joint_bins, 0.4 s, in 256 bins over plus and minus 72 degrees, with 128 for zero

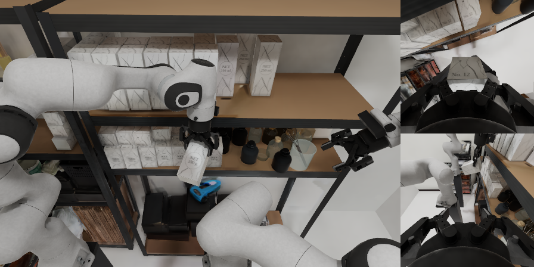R joints 41 -79 -70 -104 -21 56 -142, 180 -621 321, -1 77 -64, 100 0 -1, 85. L joints -91 2 30 -108 -5 105 -86, 251 -189 273, -10 4 -99, -31 -95 -1, 76. Camera -326 -200 869, 75 1 -66, 1 -100 0

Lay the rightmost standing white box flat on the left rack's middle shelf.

128 128 128 128 128 128 128 255 144 92 119 98 144 124 113 165
